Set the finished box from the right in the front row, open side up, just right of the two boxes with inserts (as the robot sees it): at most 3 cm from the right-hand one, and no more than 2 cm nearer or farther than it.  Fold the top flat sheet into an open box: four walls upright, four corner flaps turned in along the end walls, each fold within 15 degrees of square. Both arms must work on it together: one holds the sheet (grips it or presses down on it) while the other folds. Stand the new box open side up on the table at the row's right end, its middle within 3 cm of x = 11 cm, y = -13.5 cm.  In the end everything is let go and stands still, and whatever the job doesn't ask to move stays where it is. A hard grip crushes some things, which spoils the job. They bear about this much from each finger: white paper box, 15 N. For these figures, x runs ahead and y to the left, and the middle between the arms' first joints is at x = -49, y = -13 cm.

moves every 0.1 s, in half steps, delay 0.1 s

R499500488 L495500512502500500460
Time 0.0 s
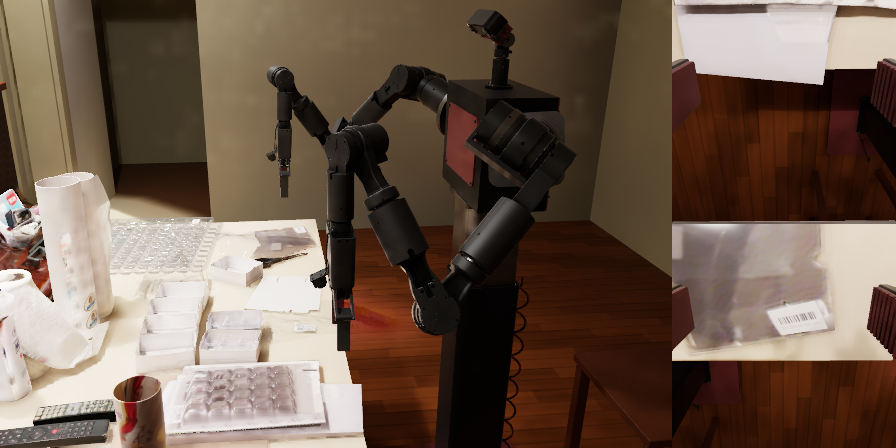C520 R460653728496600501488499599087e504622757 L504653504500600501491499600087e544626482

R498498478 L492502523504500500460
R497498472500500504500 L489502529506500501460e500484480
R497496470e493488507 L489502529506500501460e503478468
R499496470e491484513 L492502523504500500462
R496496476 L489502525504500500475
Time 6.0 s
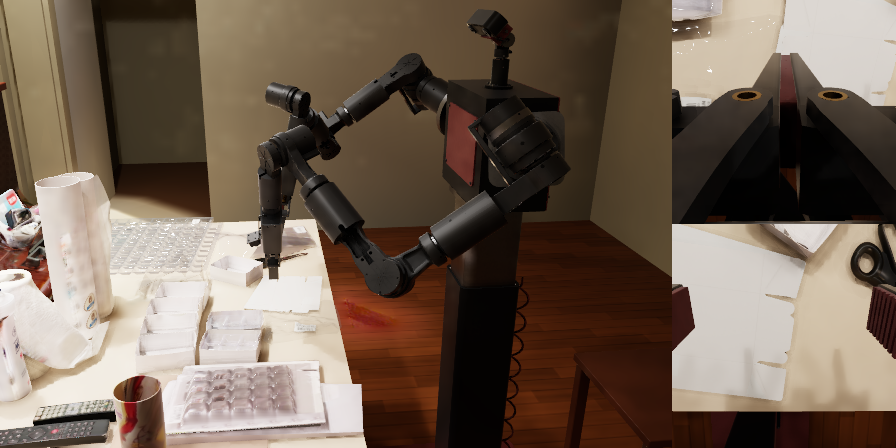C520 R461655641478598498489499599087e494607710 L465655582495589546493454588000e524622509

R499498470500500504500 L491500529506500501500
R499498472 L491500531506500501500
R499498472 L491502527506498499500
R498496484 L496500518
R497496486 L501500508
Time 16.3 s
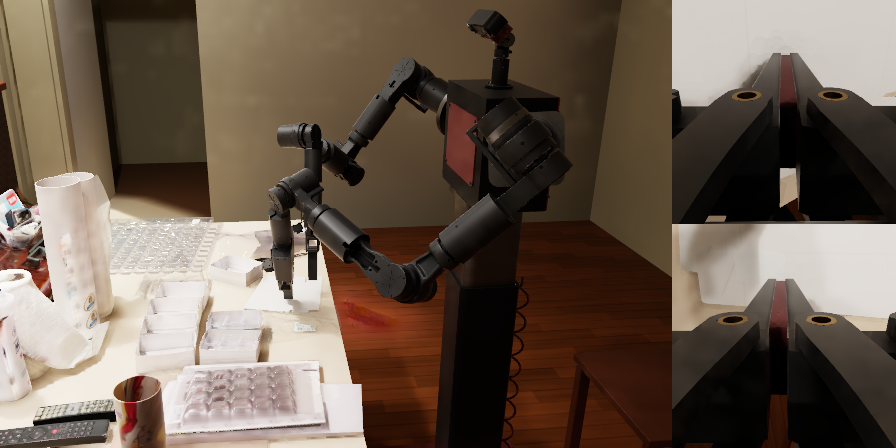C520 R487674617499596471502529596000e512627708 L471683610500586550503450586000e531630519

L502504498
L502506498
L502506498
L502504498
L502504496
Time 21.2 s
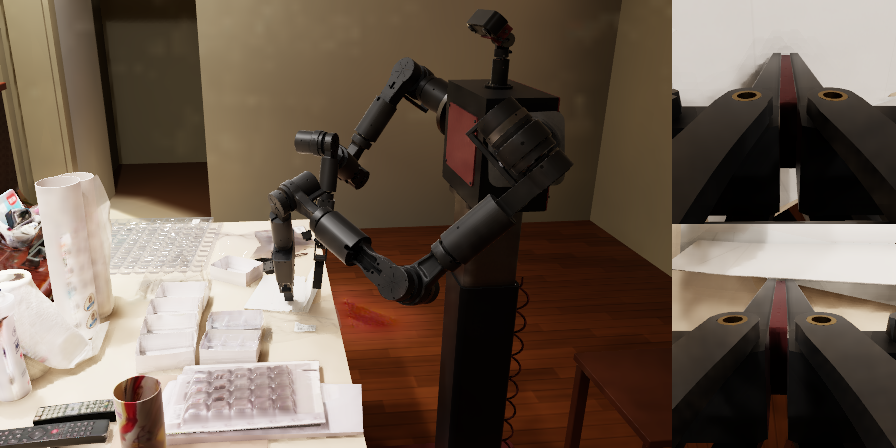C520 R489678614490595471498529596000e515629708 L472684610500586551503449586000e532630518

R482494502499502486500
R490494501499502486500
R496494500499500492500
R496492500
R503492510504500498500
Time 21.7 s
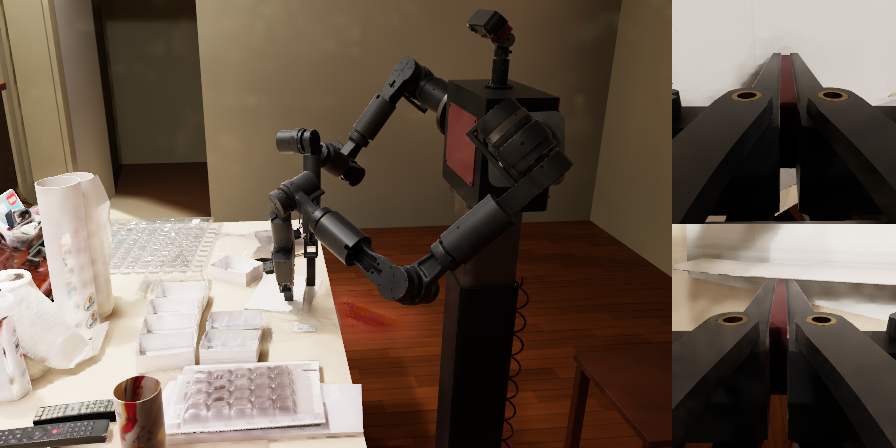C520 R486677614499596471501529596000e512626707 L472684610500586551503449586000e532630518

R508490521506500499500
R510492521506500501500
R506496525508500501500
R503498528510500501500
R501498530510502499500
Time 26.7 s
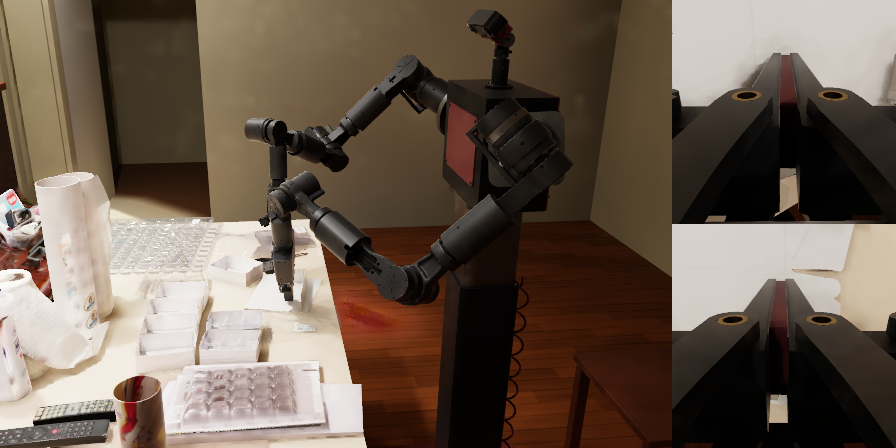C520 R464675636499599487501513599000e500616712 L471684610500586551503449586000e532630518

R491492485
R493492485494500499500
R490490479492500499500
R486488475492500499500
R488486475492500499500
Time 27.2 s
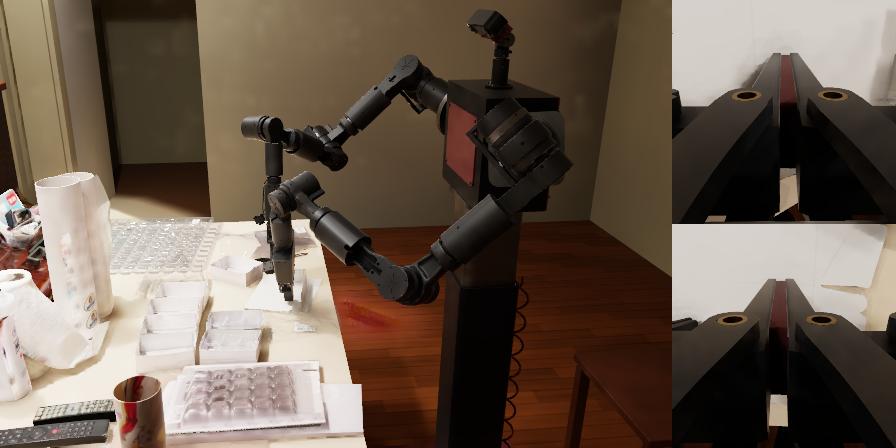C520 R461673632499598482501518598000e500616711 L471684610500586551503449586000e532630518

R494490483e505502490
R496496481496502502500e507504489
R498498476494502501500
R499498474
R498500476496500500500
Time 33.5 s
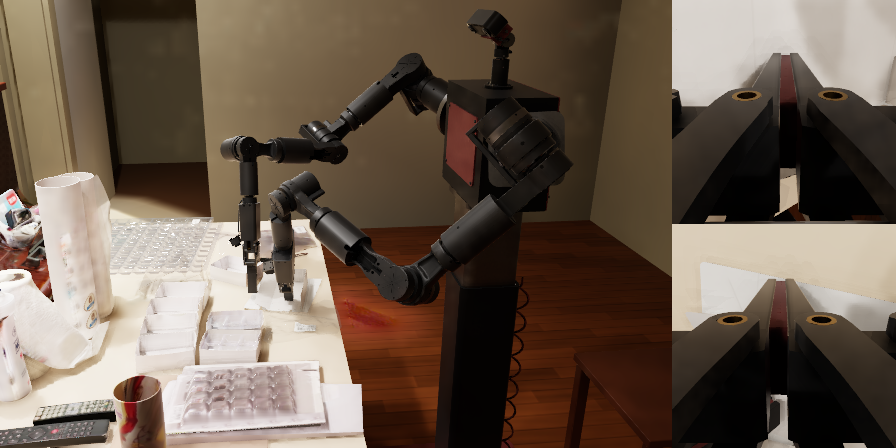C520 R447682614502596472501528596000e499607697 L471684610500586551503449586000e532630518

R506514499499502494500
R516504500501500494500
R516492500501500494500
R512484499501500494500
R514482497
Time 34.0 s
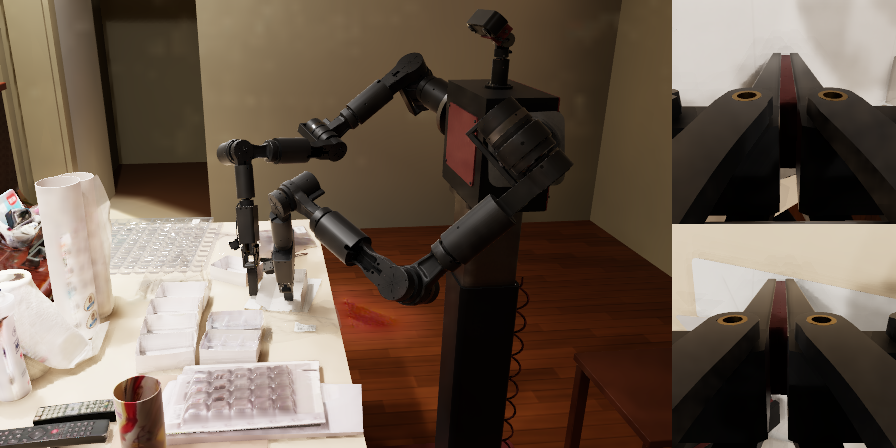C520 R449683614507596472503528596000e498605696 L471684610500586551503449586000e532630518

R516482498
R520482500
R522484500
R526490501499500506500
R526492499499500512500
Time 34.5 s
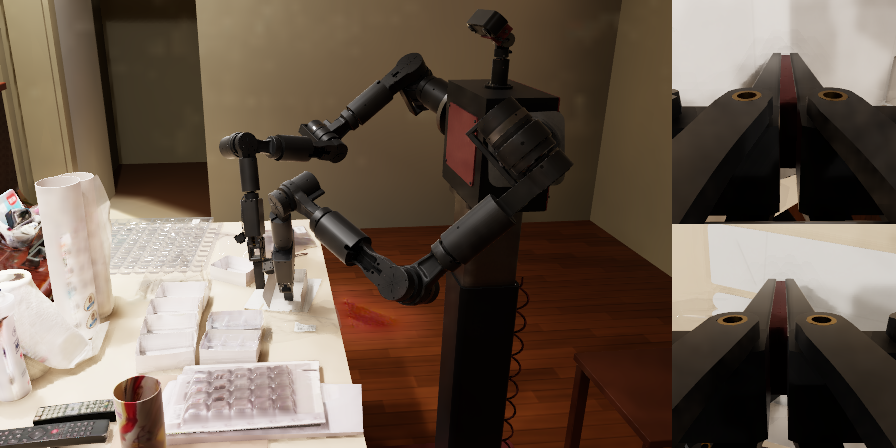C520 R454678613508595471503529596000e499606697 L471684610500586551503449586000e532630518

R518498502499498508500
R508498501501500508500
R504496500501500512500
R504496500499498508500
R502496502
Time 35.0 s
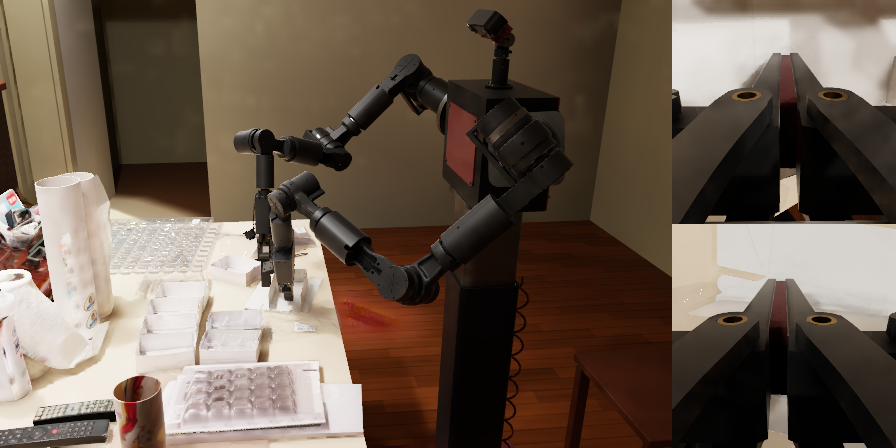C520 R457677612499596471500529596000e502613700 L471684610500586551503449586000e532630518

R497492512504500500500
R492490521506502501500e497494494
R492492521506502501500
R494494523508500501500
R497498528508500499500
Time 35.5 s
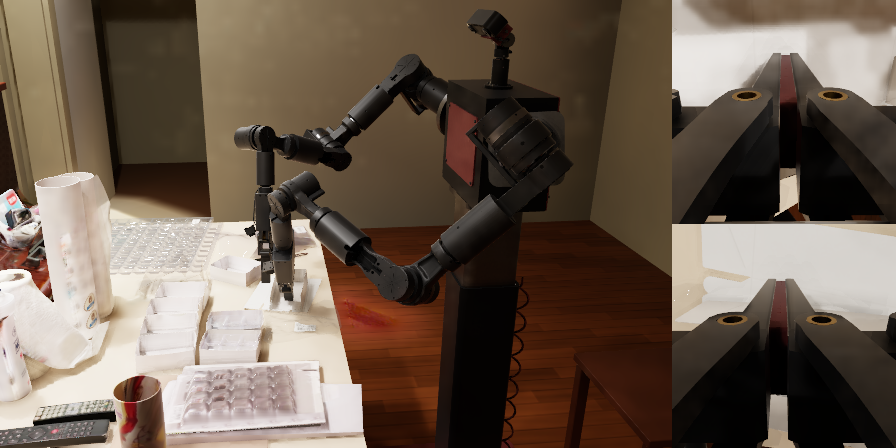C520 R457675616499597475501525597000e502613701 L471684610500586551503449586000e532630518

R497498528508500499500
R499500530510500501500
R499498530510500501500
R499500532510500499500
R497498530510500499500
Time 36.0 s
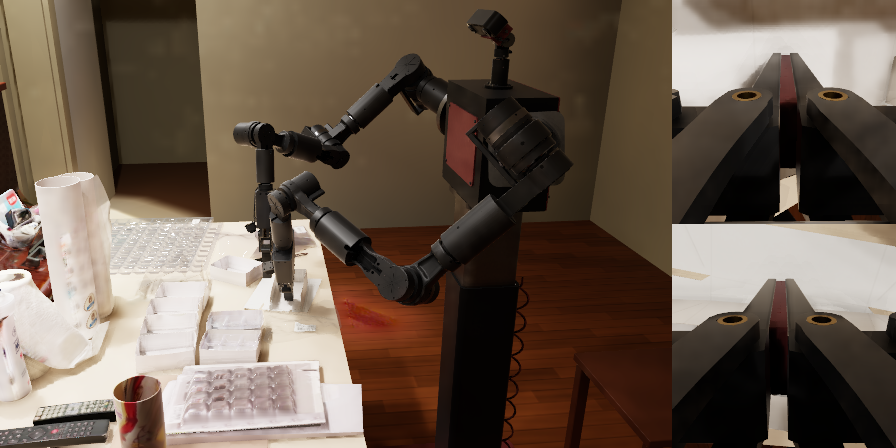C520 R457675624499598482500518598000e500611701 L471684610500586551503449586000e532630518

R498498518506500501500
R498502518504500500500
R499506526506500501500
R499508530508502501500
R499506530508500499500
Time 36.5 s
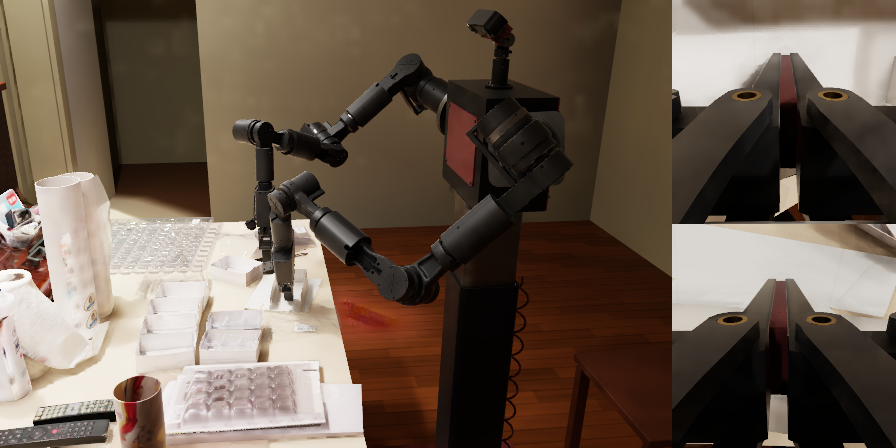C520 R456675629499599488500512599000e499610702 L471684610500586551503449586000e532630518

R501506530508500499500
R501506530508500501500
R499508530508500501500
R499508530506500501500
R499512526506500501500
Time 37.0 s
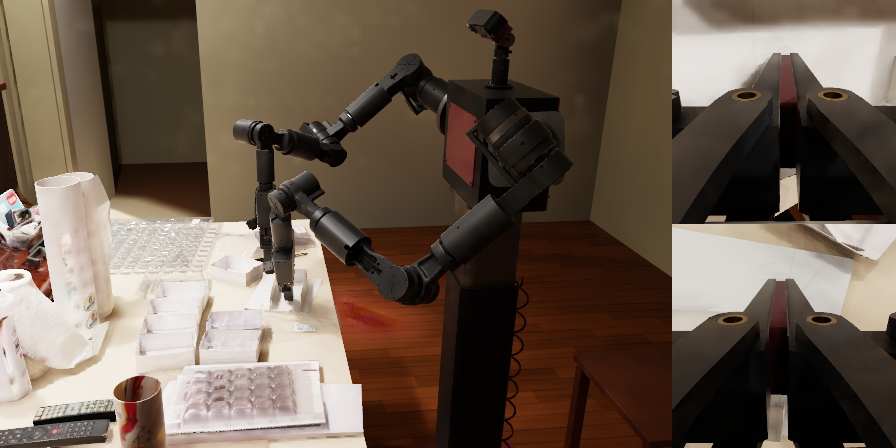C520 R456677637499600495500505600000e498611704 L471684610500586551503449586000e532630518

R502516524
R502520524504500498500
R502520524504502498500
R502516518504502500500
R503518512
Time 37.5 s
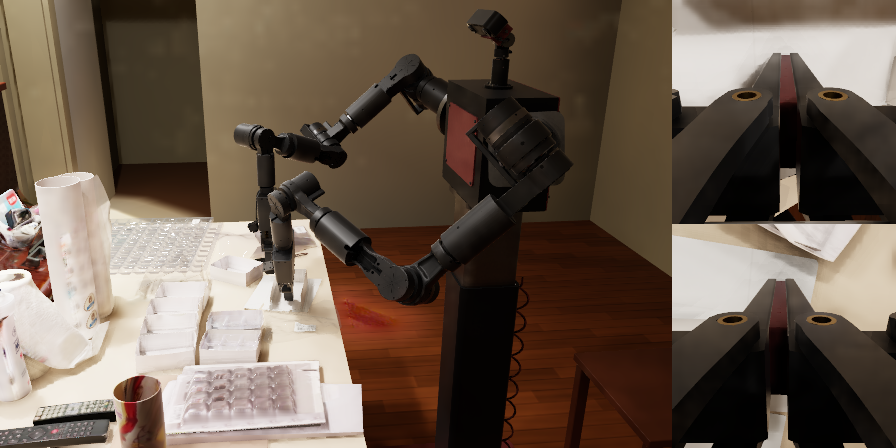C520 R457681643500600499500501600000e499613707 L471684610500586551503449586000e532630518

R505520507
R518512504
R526504503
R518500500
R520500498
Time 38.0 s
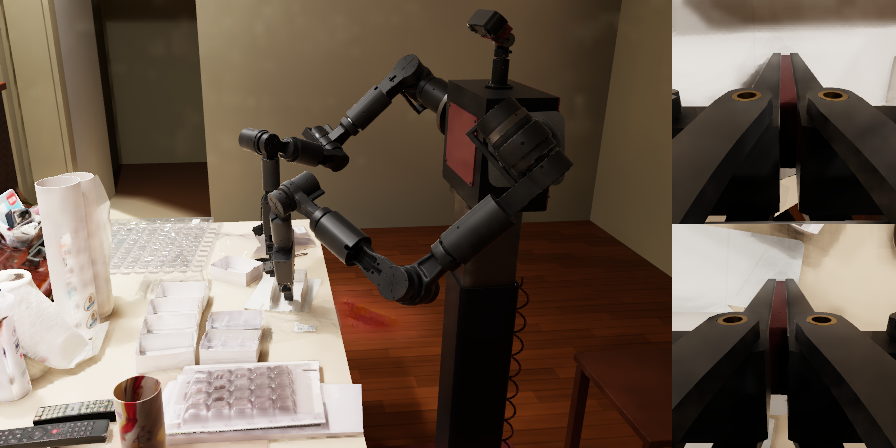C520 R459684645499600500501500600000e500616709 L471684610500586551503449586000e532630518

R524500496
R518500498
R517500492
R520500484
R518500486
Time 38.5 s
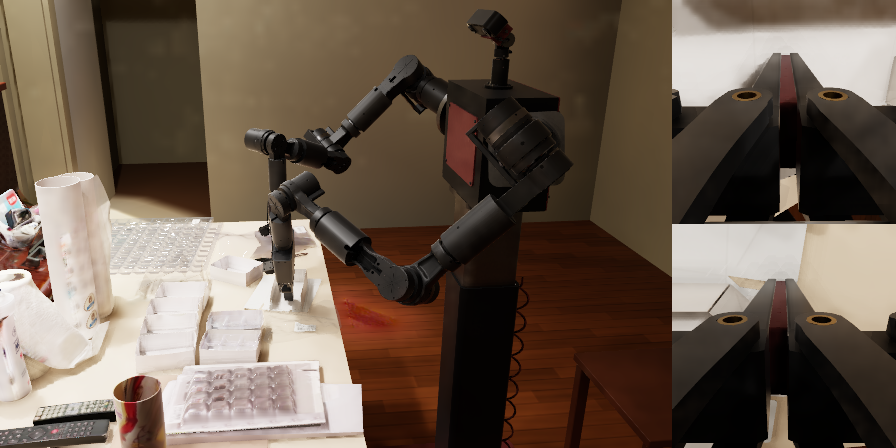C520 R464684643499600500501500600000e502617709 L471684610500586551503449586000e532630518

R514500485
R510500481
R513492493
R513484509
R514482518
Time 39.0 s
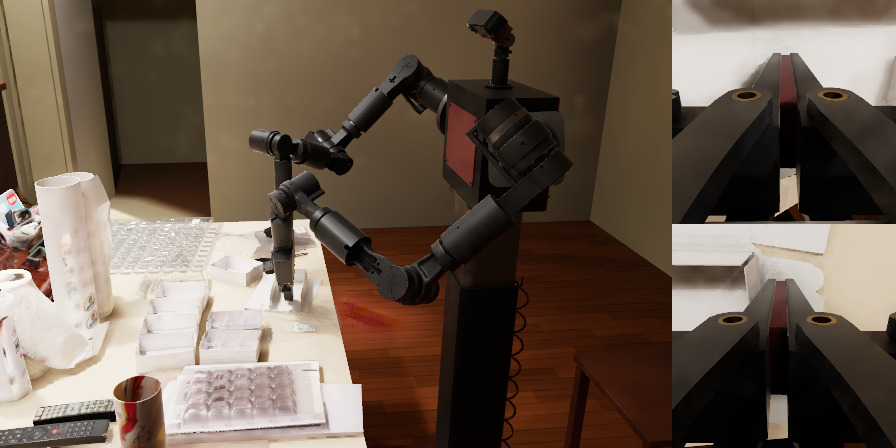C520 R468683640499600500501500600000e503618707 L471684610500586551503449586000e532630518

R509488515
R507484509
R507476507
R507472507
R507472507
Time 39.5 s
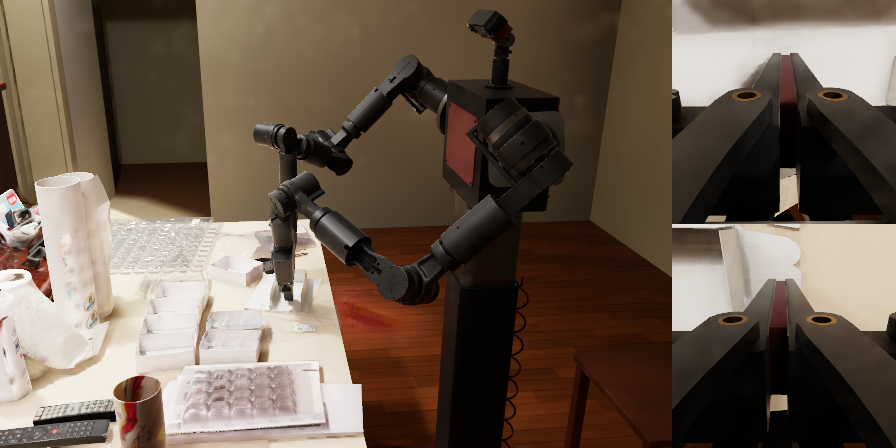C520 R471679644499600501500499600000e503619709 L471684610500586551503449586000e532630518

R505472507e501500494
R504484504
R500496502
hold
hold
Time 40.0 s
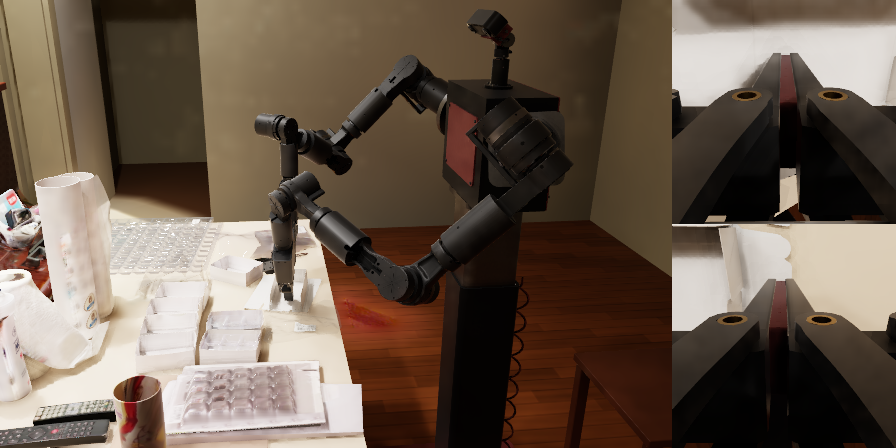C520 R471674645499600500501500600000e503619709 L471684610500586551503449586000e532630518

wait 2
R500498498498516502500
R500498498495532506500
R502498498493536505500
R502498498493536505500
R500498498495536506500
R502498498495536506500
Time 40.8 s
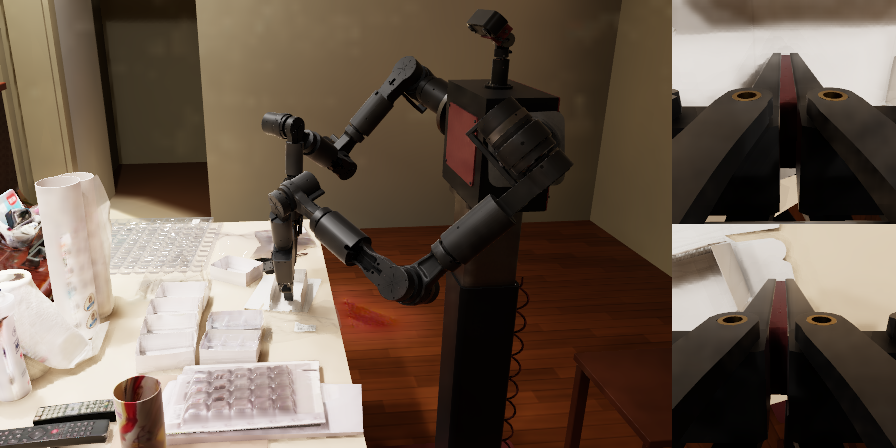C520 R471674644494600497530504595000e507623709 L471684610500586551503449586000e532630518

R502498498493538505500
R502498498493538505500
R502498498493536505500
R502498498495536506500
R502500500495536506500
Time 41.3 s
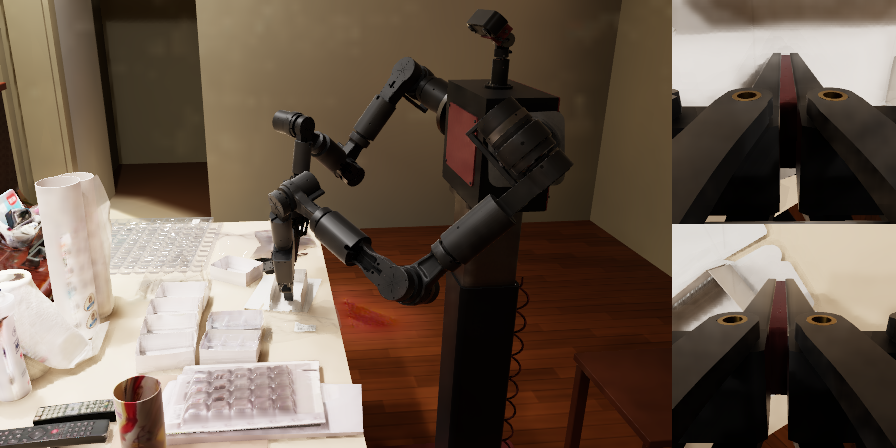C520 R471673644488599495560511579000e512627707 L471684610500586551503449586000e532630518

R502498498493536507500
R502498498493538507500
R502498498495538506500
R500498498495536506500
R500498498493536505500
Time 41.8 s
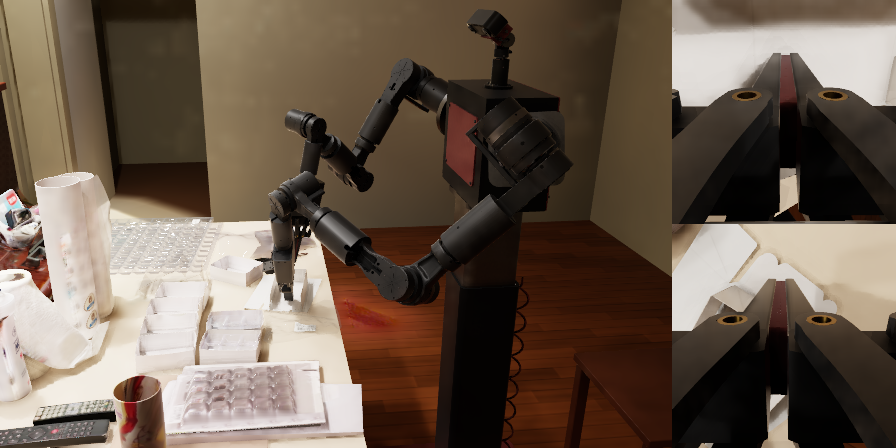C520 R471672643480598496585520549000e519631704 L471684610500586551503449586000e532630518

R502498498493536505500e510506497
R502498498495536506500e504502498
R500498500495536506500
R500498498495536506500
R502498496495536506500
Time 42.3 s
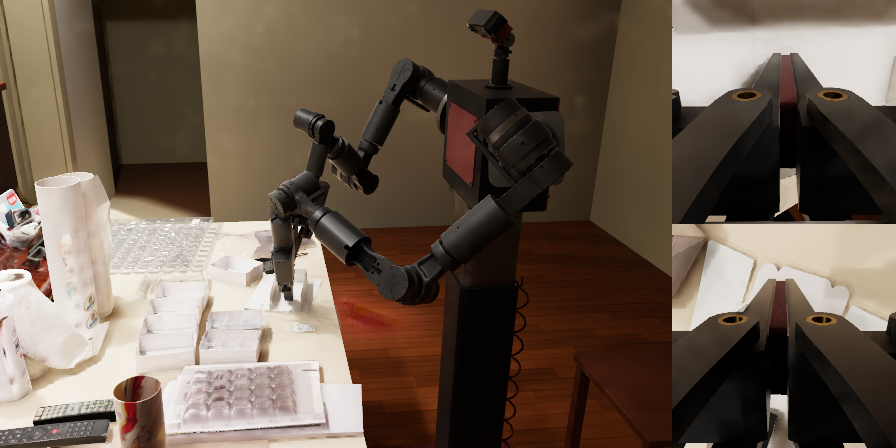C520 R471672644474597499595525519000e522632702 L471684610500586551503449586000e532630518

R502496498493536505500e500498498
R502502498496520504500e487496513
R498508502
R500510502
R500508500
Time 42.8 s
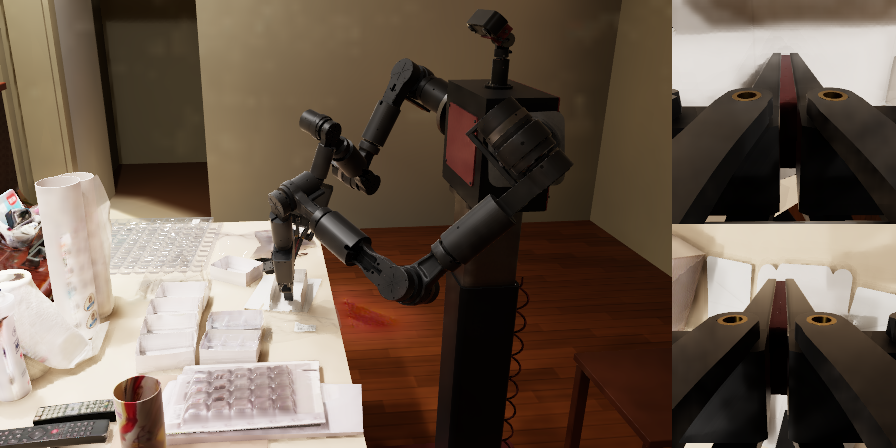C520 R471672643471596501596529500000e523632702 L471684610500586551503449586000e532630518

R500508500e480494516
R500508500e476492520
R498506502
R498506502
R500506500
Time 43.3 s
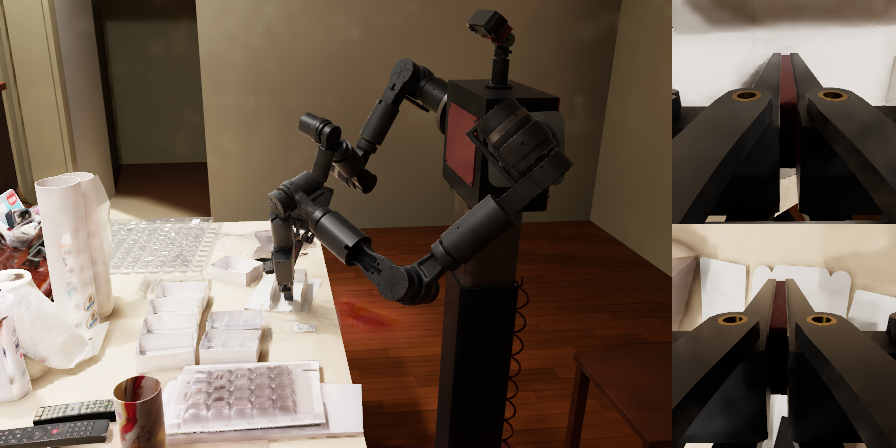C520 R471674643471596501596529500000e521632705 L471684610500586551503449586000e532630518

R500504500
R500504500e485494513
R500506500e482492514
R498506502
R498504502
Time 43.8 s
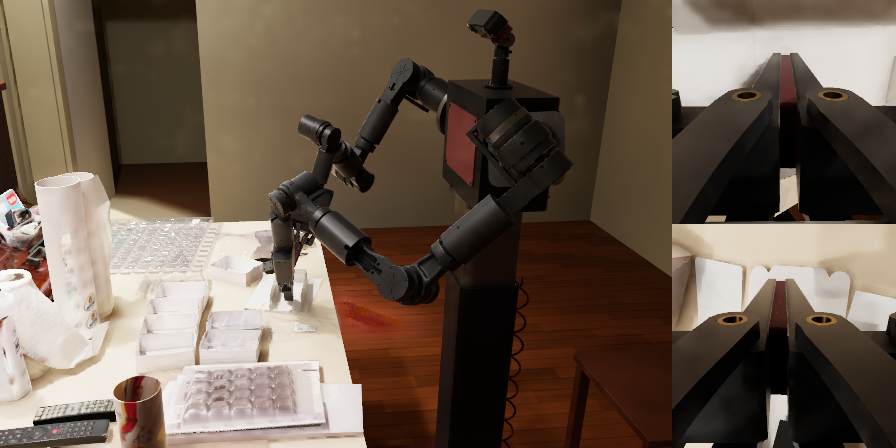C520 R471675643471596501596529499000e519632706 L471684610500586551503449586000e532630518

R500504500
R500504500
R500506500
R500504500
Re489496507
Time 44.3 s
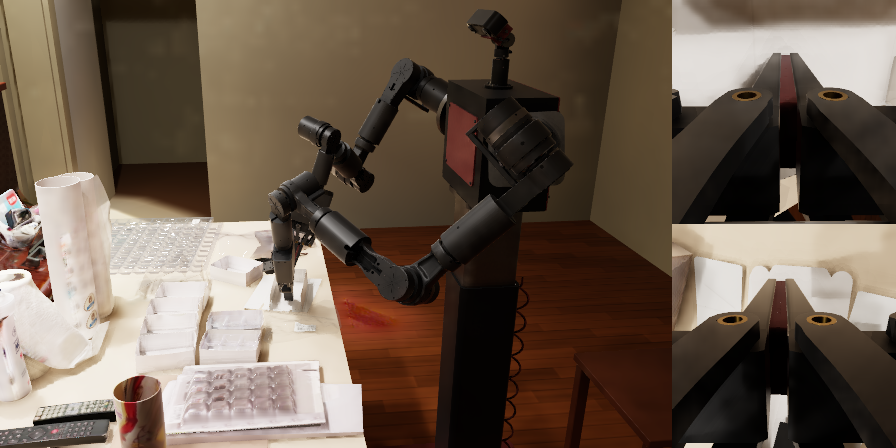C520 R471676643471596501596529500000e519632707 L471684610500586551503449586000e532630518

Re489494505
hold
hold
hold
R497504512
R494506521496500500500
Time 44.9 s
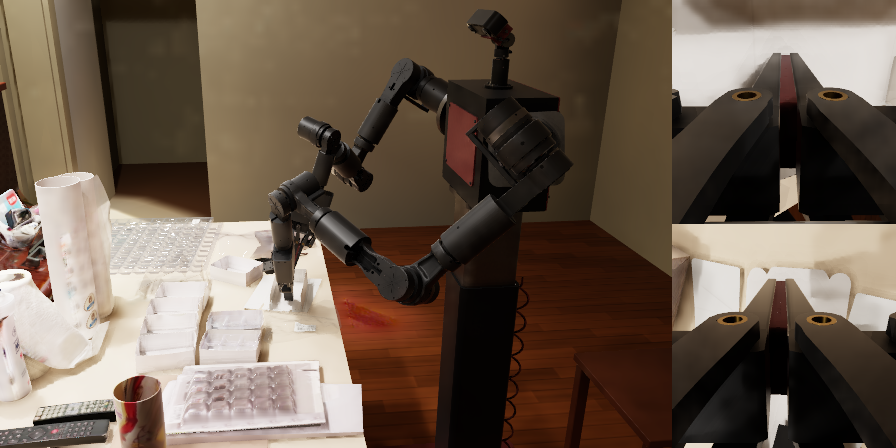C520 R471677643471596501596529499000e518632708 L471684610500586551503449586000e532630518

R493508527494500499500
R493508527
R492516521
R490522515
R490526515
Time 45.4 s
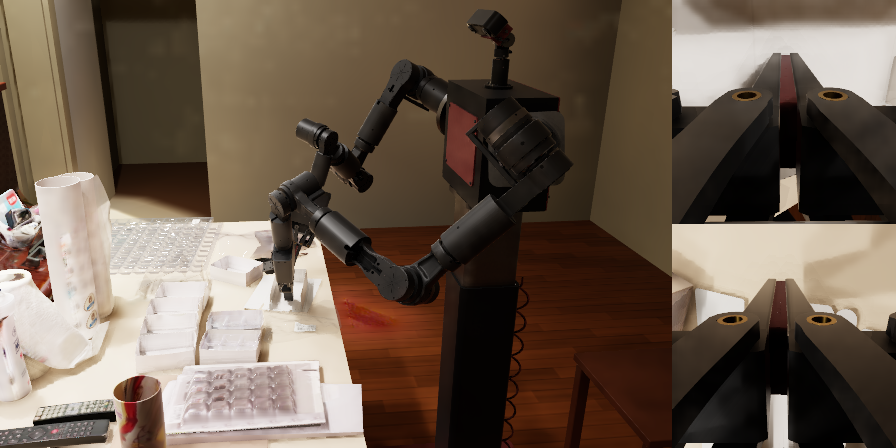C520 R470680649471596498596529499000e519634715 L471684610500586551503449586000e532630518

R495528510
R500530504
R500522500
R500512502e497500514
R504504496e495498510
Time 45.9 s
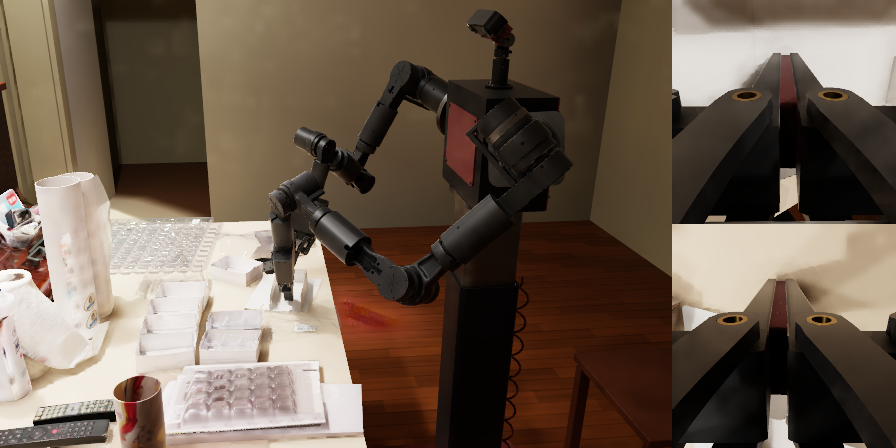C520 R468685650471596498596529499000e520636718 L471684610500586551503449586000e532630518

R509500493
R509498489
R505498486
R503496490
R503496494
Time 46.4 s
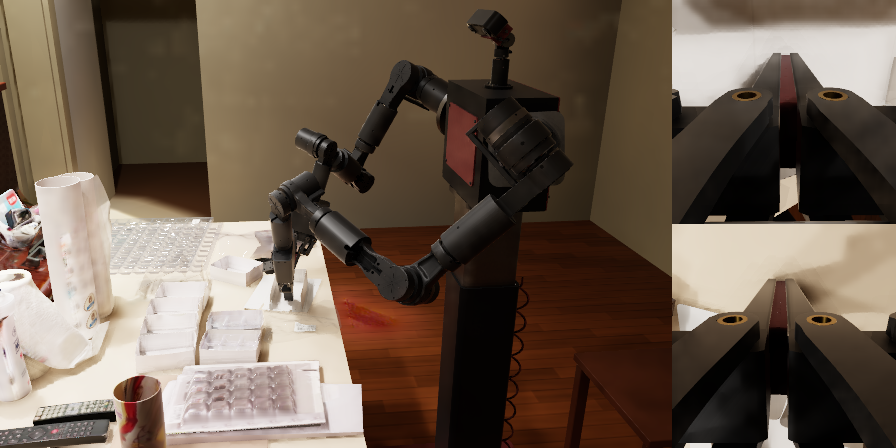C520 R469685649471596500596529499000e520635717 L471684610500586551503449586000e532630518

R503490494
R503484494
R501480494
R501478492
R502484504496500502500
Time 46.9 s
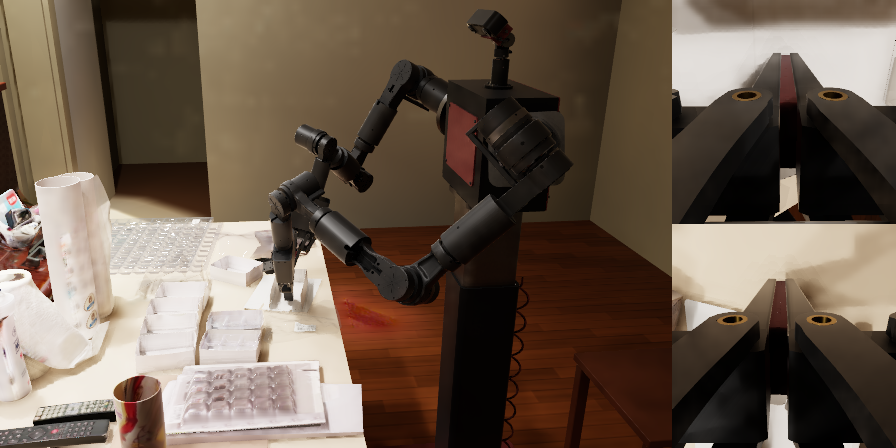C520 R469682649472596500596528498000e519635717 L471684610500586551503449586000e532630518

R502492518494500501500
R502510516494500499500
R499522508496500500500
R501516492496500500500
R502506482494500499500
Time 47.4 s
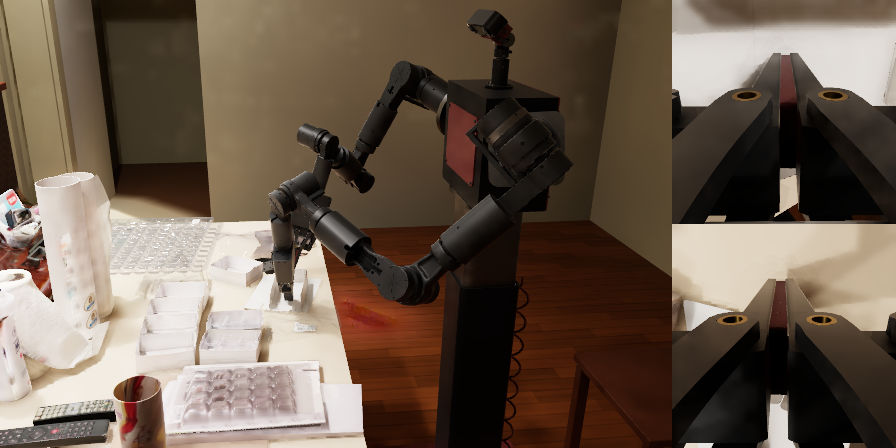C520 R470683650471596495596529498000e520636719 L471684610500586551503449586000e532630518

R500494484
R501486488496500500500
R501482486
R502482484
R500482480
